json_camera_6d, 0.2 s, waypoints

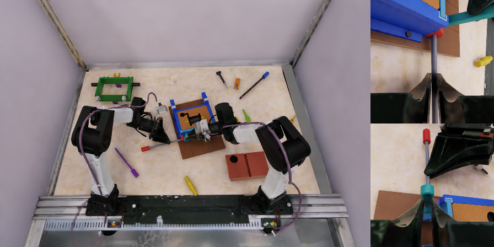R 10 56 959, -96 24 15, -22 -96 15, 10. L -75 75 1009, 92 31 24, 17 23 -96, 8. Camera 945, -3 -49 -87
{"right": {"position": [0.010, 0.056, 0.959], "rotation": [-0.181, -0.111, -0.977, -0.218, -0.964, 0.150], "gripper": 0.010}, "left": {"position": [-0.075, 0.075, 1.009], "rotation": [0.349, -0.923, -0.160, 0.171, 0.231, -0.958], "gripper": 0.008}}

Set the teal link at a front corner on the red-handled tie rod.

{"right": {"position": [0.010, 0.057, 0.959], "rotation": [-0.183, -0.111, -0.977, -0.217, -0.964, 0.151], "gripper": 0.000}, "left": {"position": [-0.066, 0.072, 1.011], "rotation": [0.347, -0.924, -0.164, 0.168, 0.233, -0.958], "gripper": 0.003}}
